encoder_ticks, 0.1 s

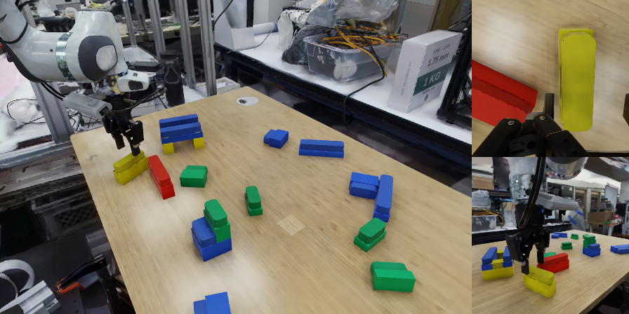R joints 41 15 5 -134 -1 149 25, 351 380 80, -3 1 -100, -37 93 2, 60. Camera 222 -383 512, 44 71 -56, 83 -55 -5
2515,2219,2111,529,2033,3741,2332,60

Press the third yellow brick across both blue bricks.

2524,2191,2105,495,2008,3755,2346,60
